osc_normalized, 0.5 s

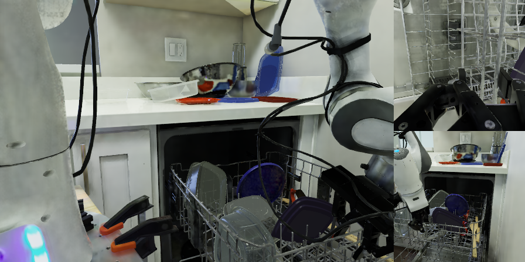R 529 -154 -240, 9 32 -94, 25 91 33, 44. Camera 2 -328 93, 59 78 -20, 80 -60 0

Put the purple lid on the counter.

[0.033, 0.010, 0.418, -0.047, -0.039, -0.011, -0.19]
